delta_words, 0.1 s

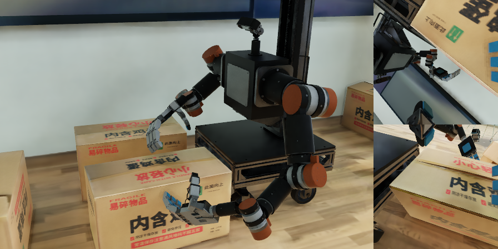R -39 666 1685, 62 72 -31, 78 -53 33, 141, tips -102 -34 150, -163 -200 128, -135 -219 125, -105 -237 123. L 14 728 1305, 14 -44 88, -37 80 46, 143, tips -105 36 147, -156 204 128, -126 220 127, -94 233 128. Camera 1111, 0 34 94, 100 0 0

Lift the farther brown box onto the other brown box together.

R left 22 up 12 away 26 tipnear 6 cw 7 tipright 9 open 1t500499500i500500500m499499499r500500500 L right 0 tipaway 0 open 2t500500500m500500500r500501500
